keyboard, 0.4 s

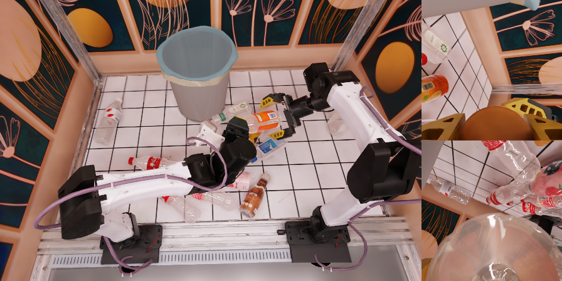R 164 627 417, -79 61 -1, 28 35 -89, 83. L 61 591 377, 22 28 94, 28 -94 21, 38. Camera 855, -2 87 49, 100 2 0

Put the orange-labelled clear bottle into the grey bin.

R> d17 r14 s3 L> a11 f2 s1 x10
